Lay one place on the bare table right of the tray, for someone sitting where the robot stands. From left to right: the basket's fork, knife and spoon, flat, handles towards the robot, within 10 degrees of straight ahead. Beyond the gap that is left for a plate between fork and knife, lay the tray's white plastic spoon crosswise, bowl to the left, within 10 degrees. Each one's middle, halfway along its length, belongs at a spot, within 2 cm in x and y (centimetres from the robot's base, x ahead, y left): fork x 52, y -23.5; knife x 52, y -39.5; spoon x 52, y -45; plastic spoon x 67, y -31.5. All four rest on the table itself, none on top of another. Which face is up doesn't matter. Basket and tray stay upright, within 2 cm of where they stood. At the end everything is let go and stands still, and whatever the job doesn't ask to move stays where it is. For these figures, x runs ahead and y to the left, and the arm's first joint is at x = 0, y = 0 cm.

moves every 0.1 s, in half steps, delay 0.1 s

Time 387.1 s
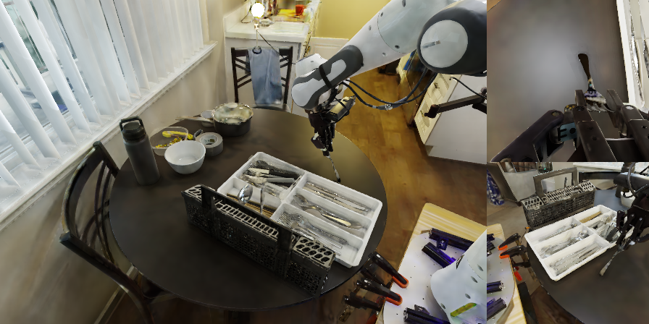C541 R573660444533592478436505424026e592535366

R426574549494500511490
R426584549494502511490
R442570534492502510490
R451570526492504510490
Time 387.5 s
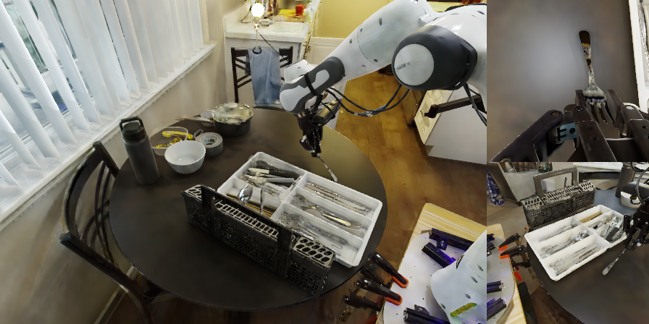C541 R565668451533592479437505423027e587544372

R457566522492504510490
R461562519494504511490
R465548512494504511490
R469544508494506511490
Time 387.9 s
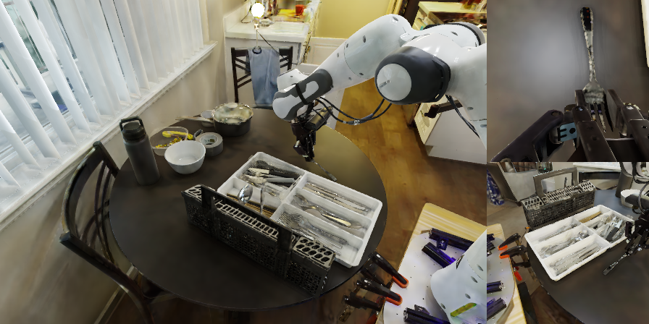C541 R561676455533592479437505422026e584553376

R473540505494506511490
R476538502494506511490
R477536500494506511490
R477534500494506511490
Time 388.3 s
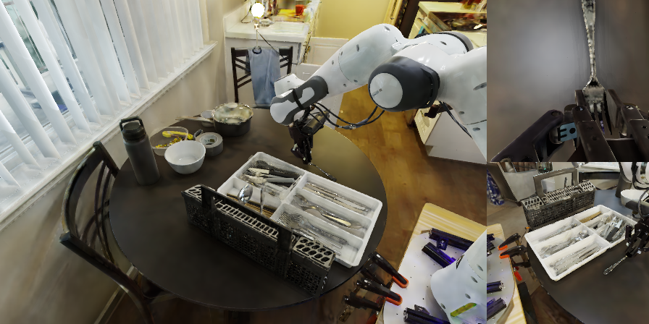C541 R560681456534592478437505422026e582557378

R477532498494506511490
R477532498496506511490
R477532498495506513490
R477526498495506513490
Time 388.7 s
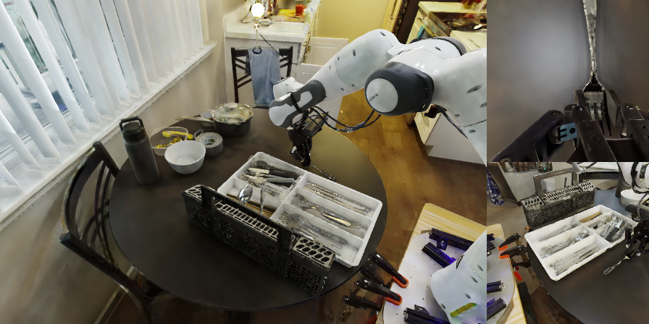C541 R559684456534591478438505422026e582560379

R479522499495506513490
R480518497495506513490
R480516497495506513490
R480514497495506513490
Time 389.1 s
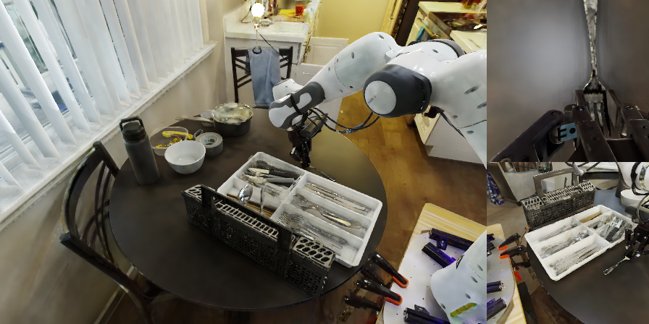C541 R559685456534591478437505422026e582561379

R480514497496506511490
R484512498496504509490
R489508500497502507490
R492504499
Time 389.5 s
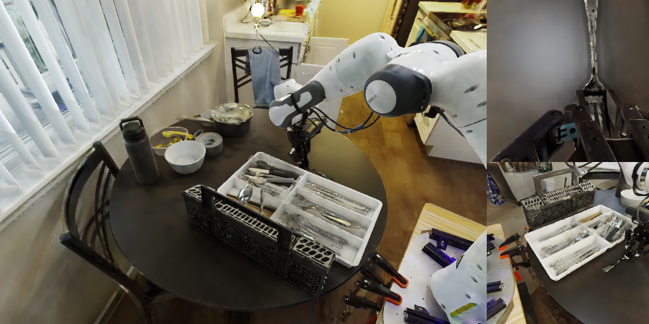C541 R557686456530592476435501424026e583561380

R496502500
hold
hold
hold
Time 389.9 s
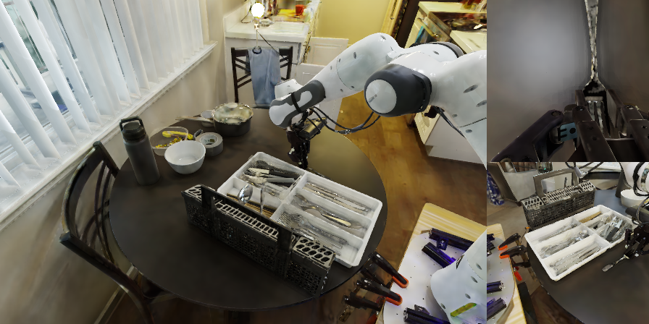C541 R556687456528593475435499424026e583562381

hold
hold
R502500501503498499514
R502500501503498499513
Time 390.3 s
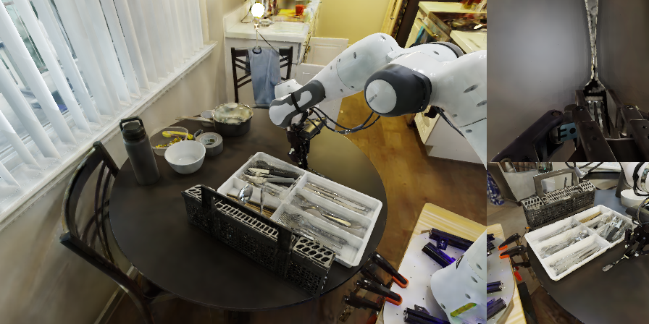C541 R556687456528593475435499424026e583562381

R502500501501500498513
R506498496501500498506
R506496496
R504496495
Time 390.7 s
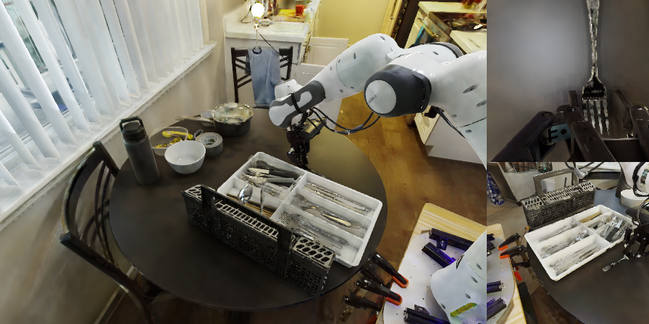C541 R556688456528593476435499424039e583562381

R504496495
R506494496
R505494498
R505494498
R504494500
R502448494496500499500
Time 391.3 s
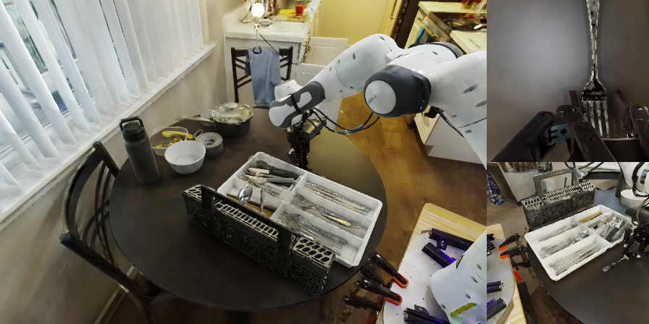C541 R556688456528593476436500424039e583562381

R497402490493498502500
R484370464491496501500
R473354436489494502500
R462358409487494501500
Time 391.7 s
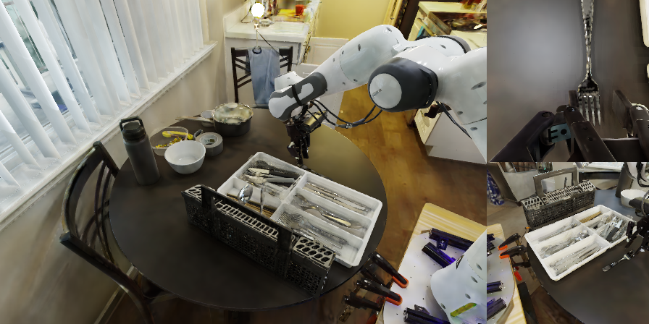C541 R555677456528593475436499423039e584557378

R456368389484494503500
R454376380484494503500
R453380377484496503500
R453382377484498503500
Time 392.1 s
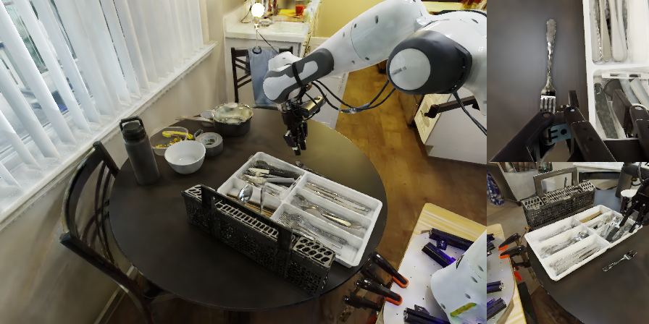C541 R547658443528592472440494420039e585544370

R452380379484500503500
R453380382484502503500
R452380383486502503500
R452388385487502501500
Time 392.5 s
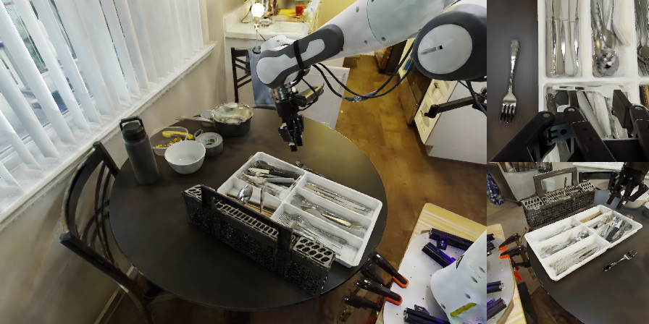C541 R539642428528590467442488419039e587534361

R453396388487500501500
R455420393489500500500
R455442398489502500500
R470464422492504499500
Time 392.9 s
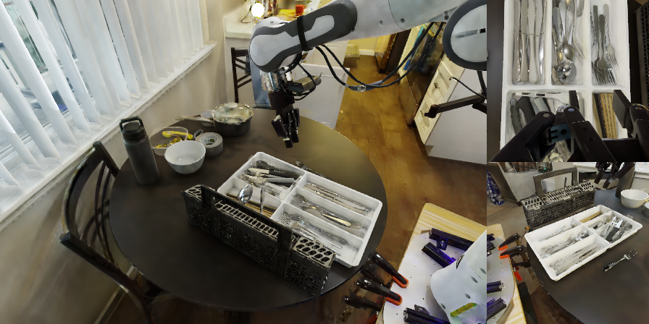C541 R532628413527589464444484419039e589528354

R471480425492504499500
R468486421490502498500
R461490412489502500500
R455490406489502500500
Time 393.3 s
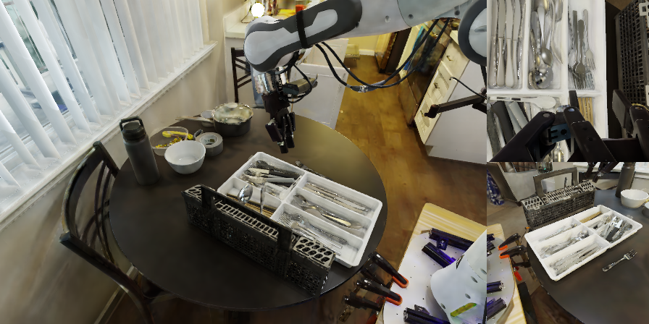C541 R526626402526588461445481419039e590526351

R451488404492502499500
R449488408492502499500
R465488435494502500500
R466490442
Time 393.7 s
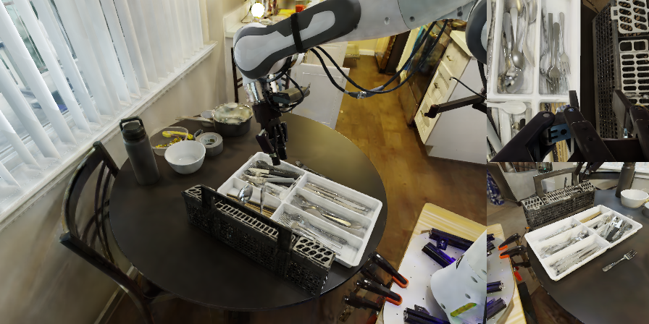C541 R519626389527587458446477419039e588525348

R468490449496504500500
R466490449496504500500
R473490460
R475492465
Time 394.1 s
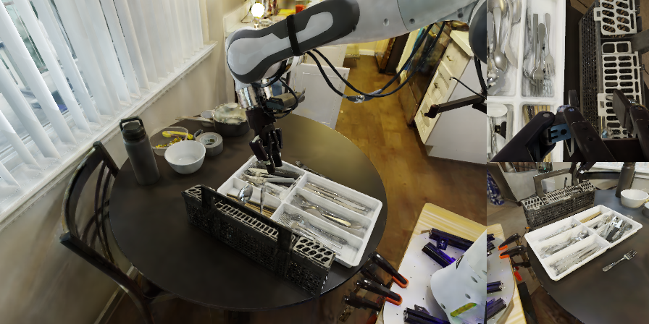C541 R515626382527586457447476419039e588525346

R477492470497504501500
R476492472
R476492474
R477494476497504501500
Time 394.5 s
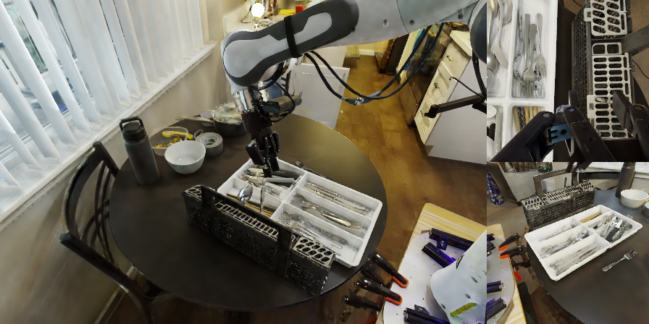C541 R513626378527585456447475419039e587525346

R477494476
R478494479
R478496479
R480496484
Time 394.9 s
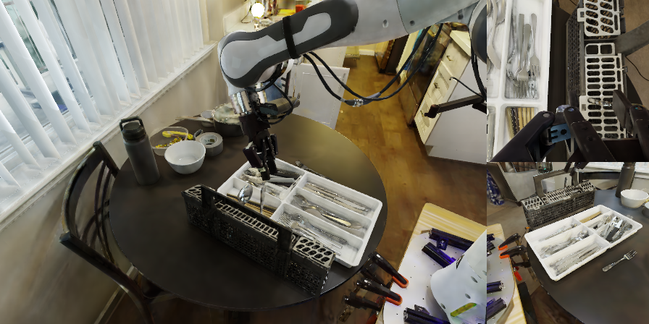C541 R512626375528585455447474419039e587525345

R483496489
R484496492
R485496494
R487496495
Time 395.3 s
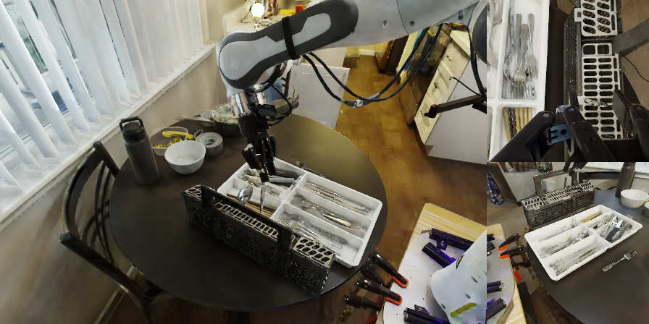C541 R511626374528585455447474419039e586525345

R489496496
R492496499
R495496502
R496496505
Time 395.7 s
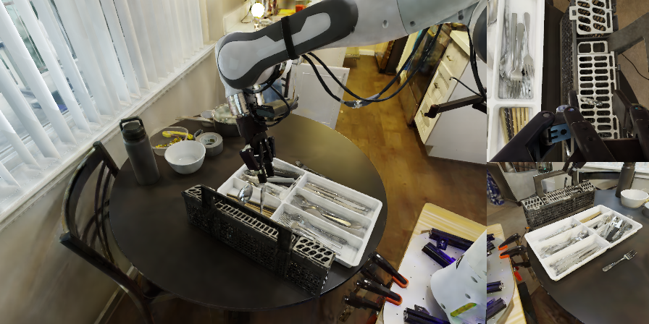C541 R510626373527585455446474420039e586525345

R498496506
R499496504
hold
hold
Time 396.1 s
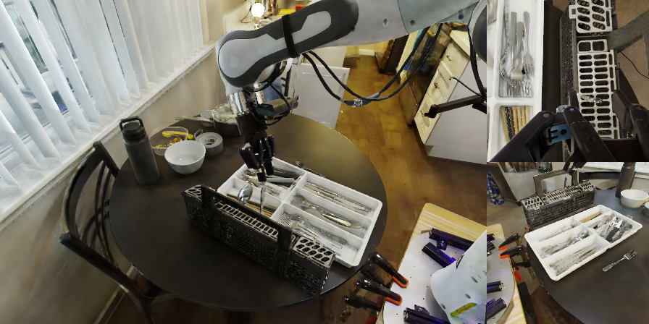C541 R509625373526585455446474420039e586525345

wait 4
R499516491503498499500
R495528485505498498500
R494538481510498497500
R494542483511498498500
R498542489511498498500
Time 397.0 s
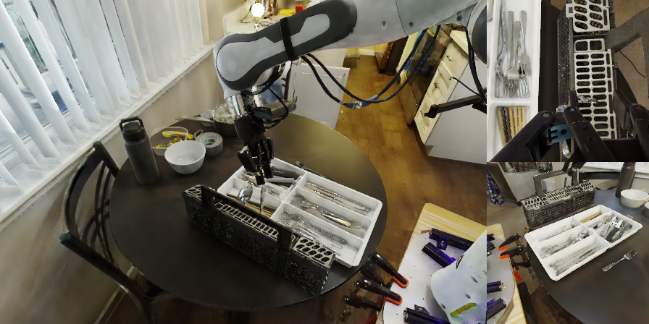C541 R508627371526585455446474420039e586526345

R504538495509498499500
R506536500509498499500
R507534503507498498500
R506534502507498498500
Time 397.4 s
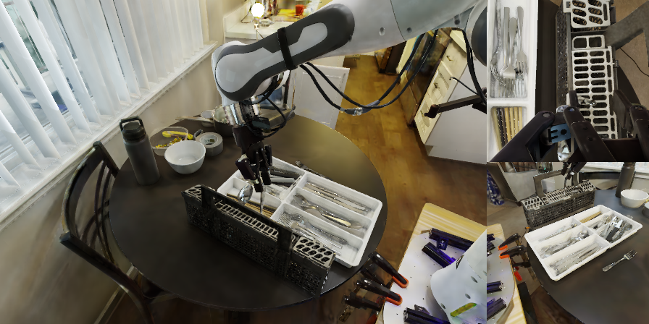C541 R507631369526586456445476420039e585526344

R504532501507496498500
R504528501507496498500
R503522503507496498500
R505518504509496499500
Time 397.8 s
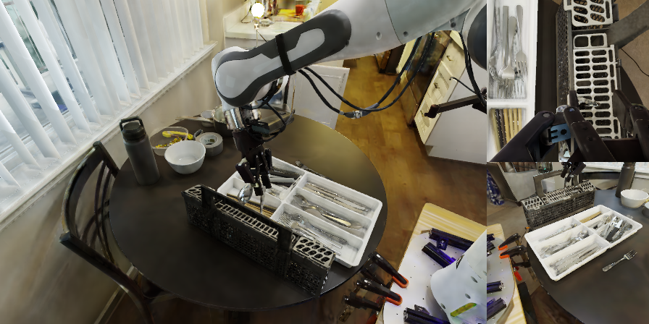C541 R507633369527586456445476420039e584526345

R504514506508496501500
R506514507508498501500
R507512505507498498500
R507510503507498498500
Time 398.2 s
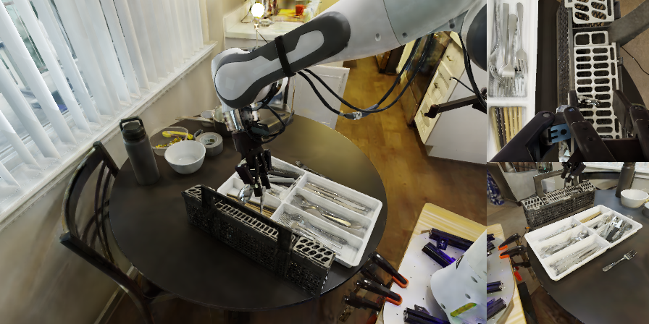C541 R507634369526586457446476420039e584527345

R506506502
R504500501
R504498501
R506494502
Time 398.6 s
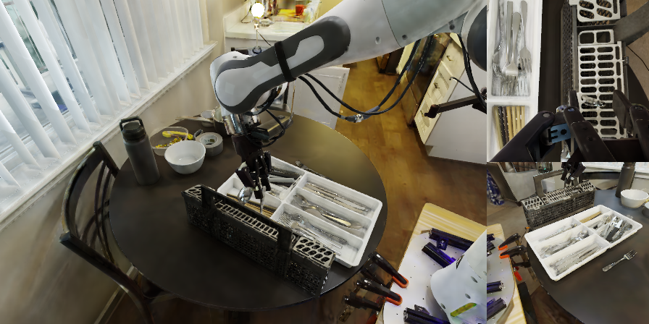C541 R507636369528587459446479418039e584527344

R506494502
R504494501
R503496499
hold
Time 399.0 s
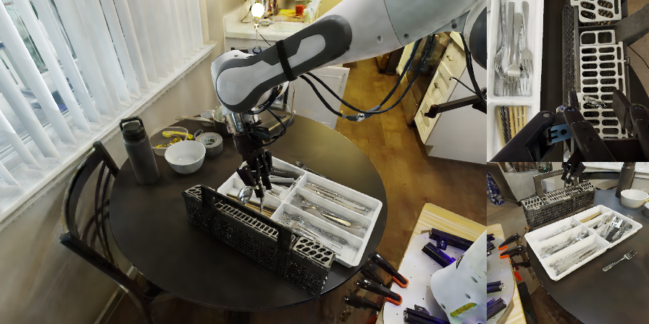C541 R508635370527587459446479419039e584526344

hold
hold
hold
hold
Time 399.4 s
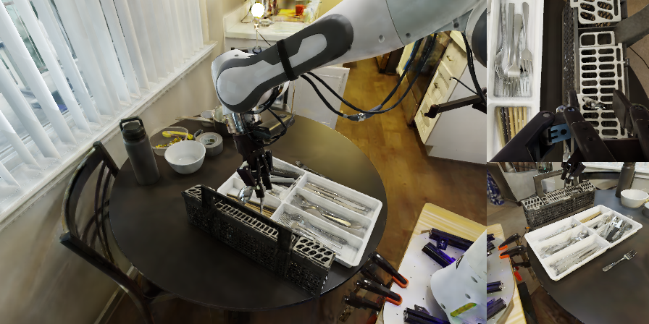C541 R508635369527587460446479418039e585526344

hold
R497500501499500502461
R497500501499500502461
R497500501497500501465
R498500499497500501474
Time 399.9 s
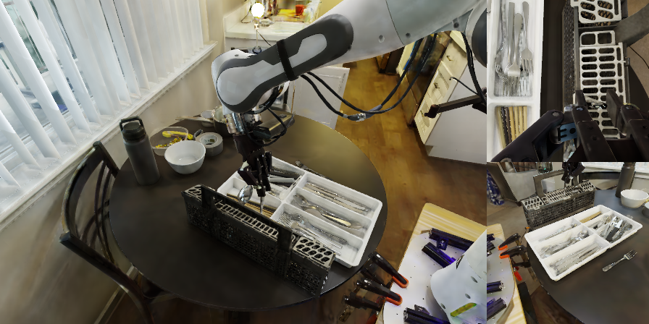C541 R508635369527587460446479418024e585526344

R498500499498500499479
R498500499498500499479
R498500499497500501479
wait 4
R499484502
R500468506
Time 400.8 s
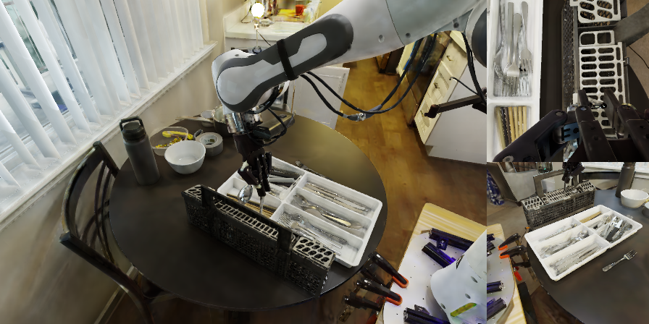C541 R508635369527587459446479419021e585526344

R502440511
R504412517
R507388522
R508374524
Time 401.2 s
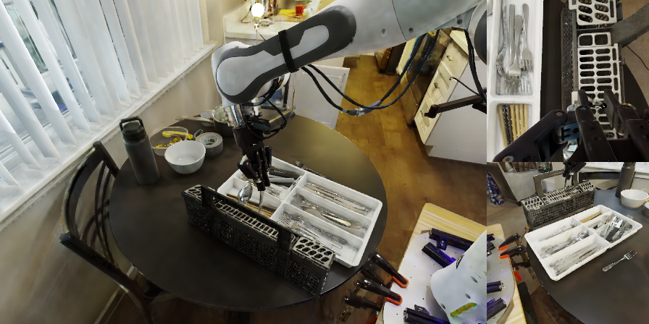C541 R508629371526587459446478419021e586525343

R510370525
R511372528
R511376528
R511378528
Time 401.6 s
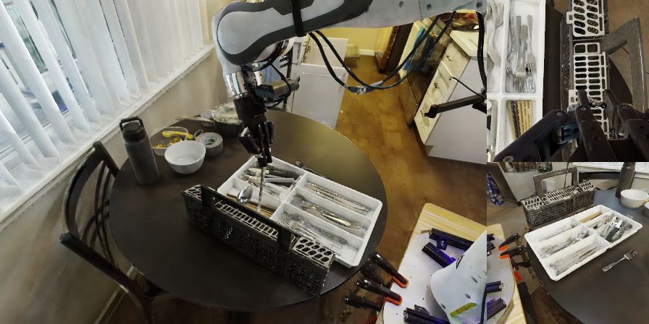C541 R508612375525587459446477419021e589523342

R507414520
R506448513
R503476508
R505492504500498494490
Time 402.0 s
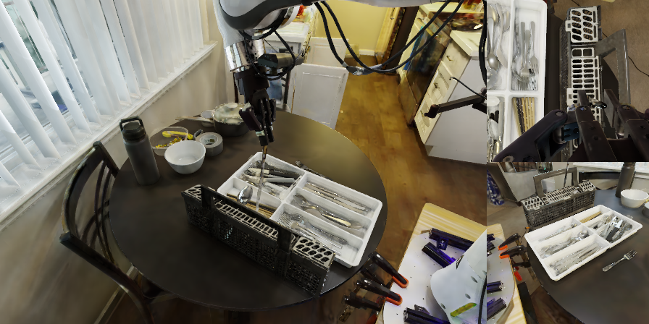C541 R509600377525588459446477419021e590522343

R505494504500498494490
R505494504
R502496505
R502498507
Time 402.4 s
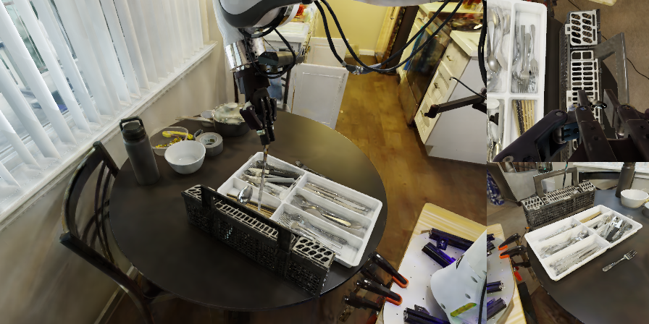C541 R509599377526587458447477419021e590522343

R500500506
R499502504
hold
hold
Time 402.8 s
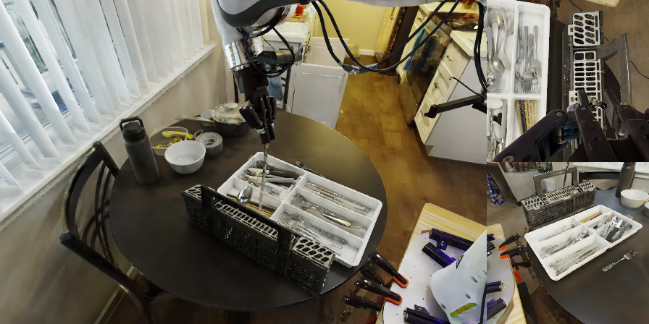C541 R509599378527587459447478418021e589523343

hold
hold
hold
hold
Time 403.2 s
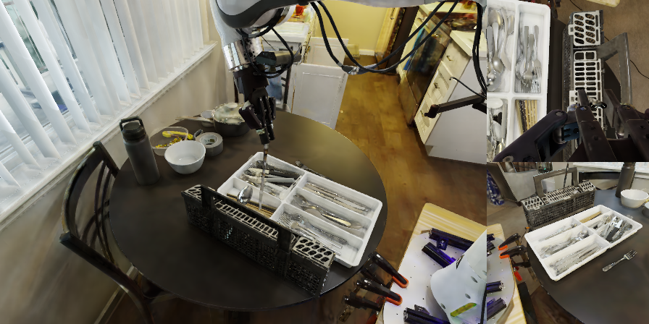C541 R509599378528587459447478418021e589523343

hold
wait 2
R519494524503502503490
R535490550509504505490
R548488570510504508490
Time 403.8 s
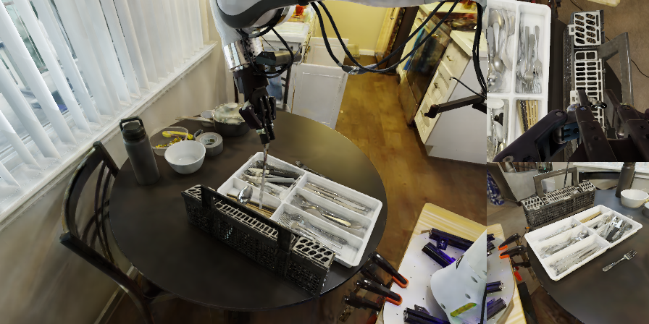C541 R510599379528587460446479418021e589523344

R556488579512504513490
R557496580513502516490
R560506578513500516490
R560520574513500516490
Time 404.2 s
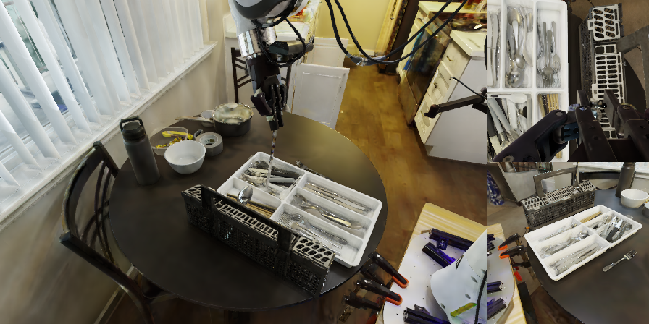C541 R517597391524590463443482420021e593522345

R560530572513498516490
R558536571513498516490
R561538570514498514490
R561538570514498514490
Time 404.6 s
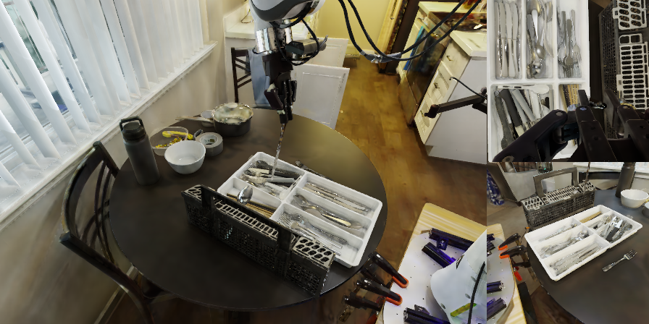C541 R524600403519593468442485420021e597520345

R561538570515498516490
R561538570515498516490
R561536570515498516490
R562536568516498515490
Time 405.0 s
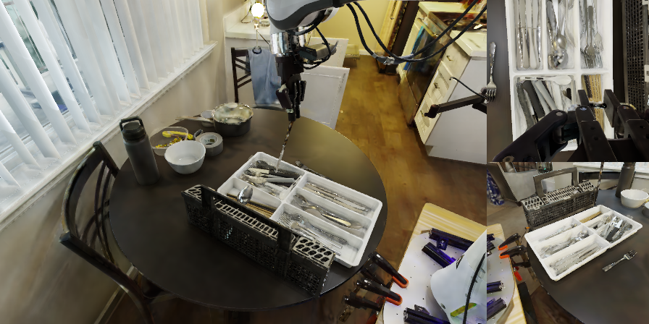C541 R532605415514595474441487420021e600519345

R562536568516498515490
R562536568516498515490
R561536570514498514490
R561534570514498514490
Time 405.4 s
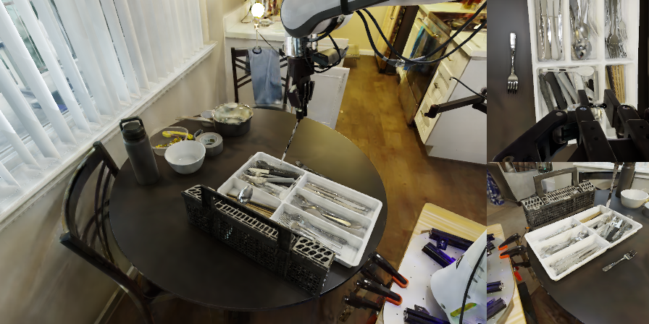C541 R540610426510597480440489421021e603518346

R560534572516498515490
R558536573516498515490
R558538573516498515490
R556538573516498515490
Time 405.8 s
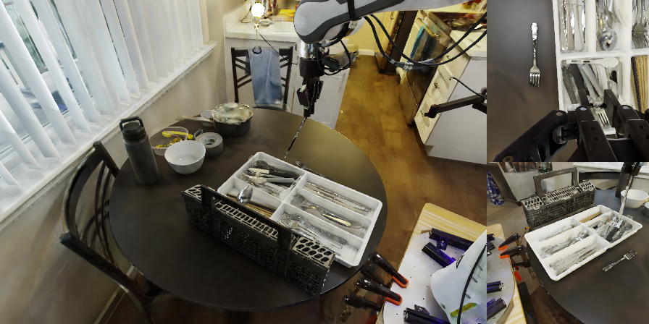C541 R548615437505599486439492421021e605518347

R553540574514500514490
R553542576514500514490
R550544577514500514490
R547544578513500516490
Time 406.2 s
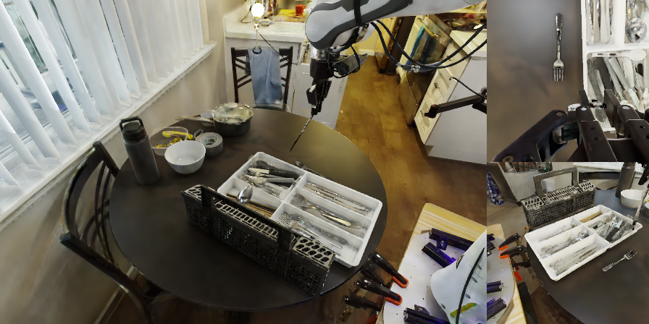C541 R557619448501600492438495422021e607518350

R547544580515500516490
R549542580515500516490
R549542580516500515490
R550540581516500515490
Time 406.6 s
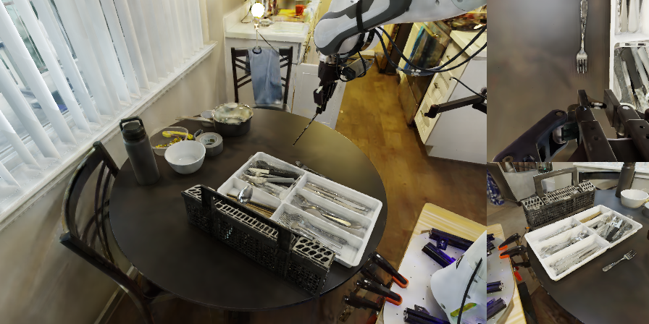C541 R564625459496600499436496423021e607520354

R550540581516500515490
R550540583516500515490
R551538586516500515490
R551538590517500513490
